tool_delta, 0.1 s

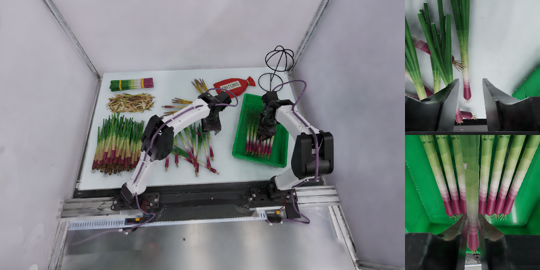R 271 888 440, 0 99 15, 97 3 -24, 13. L 35 895 470, 1 98 18, 99 -3 12, 33. Camera 963, -1 89 45, 100 1 0

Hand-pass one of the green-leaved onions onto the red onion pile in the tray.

R495504521496497501498 L493491503505498501501
